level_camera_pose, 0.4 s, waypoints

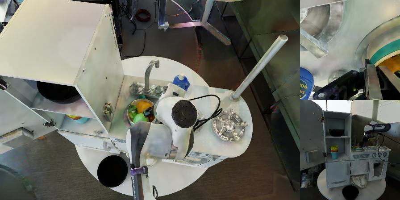R 21 742 334, -20 87 45, -92 -1 -38, 5. Camera 1210, 0 89 45, 100 0 0
R505686334480587545408499462005

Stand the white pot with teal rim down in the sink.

R505685332481586546407500462020
